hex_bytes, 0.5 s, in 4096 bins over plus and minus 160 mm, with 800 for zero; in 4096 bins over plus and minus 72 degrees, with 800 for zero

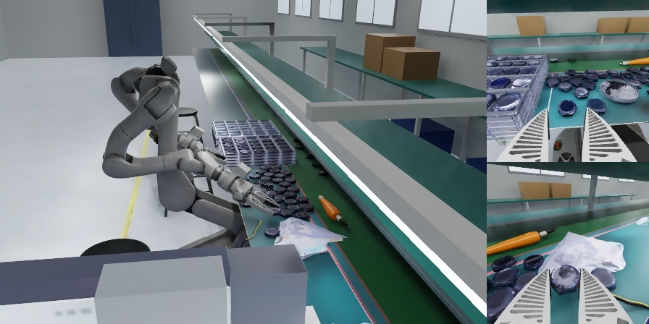R 112 748 1519, 82 42 -38, -42 1 -91, 52. L -98 723 2008, 88 47 8, 9 0 -100, 65. Camera 806, 0 34 94, 100 0 0

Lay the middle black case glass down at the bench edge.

7C77D66B786091A45EE76800800800800800800740
